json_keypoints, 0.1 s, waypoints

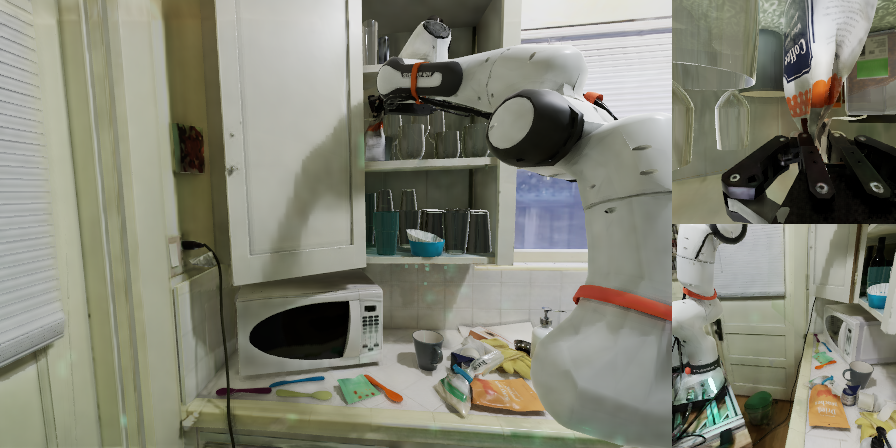R 753 -235 823, 91 -24 -34, 25 97 0, 13. Camera -74 448 563, 85 -52 -9, -53 -85 -2
{"arm": {"points": [643.4, -206.3, 863.6, 748.3, -250.8, 822.6, 756.7, -218.4, 822.7]}}

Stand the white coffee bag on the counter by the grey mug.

{"arm": {"points": [642.9, -205.5, 872.1, 749.3, -243.7, 830.5, 754.4, -224.3, 830.5]}}
